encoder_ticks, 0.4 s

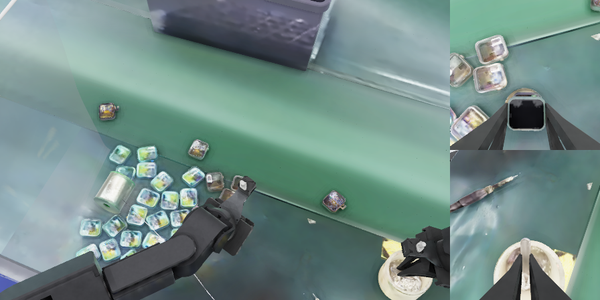R joints -73 22 98 -41 14 68 -49, 513 -179 80, -25 52 -81, 91 42 -1, 8. L joints 29 -26 -49 87 39 25 -56, 500 146 34, 52 -15 -84, -27 -96 0, 42. Camera 108 7 1054, 46 19 -87, 39 -92 0
1214,2303,3168,1585,2209,2827,1485,8,2383,1757,1486,3036,2487,2337,1407,42

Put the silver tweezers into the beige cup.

1215,2303,3169,1586,2209,2826,1485,28,2380,1757,1486,3031,2490,2332,1417,33
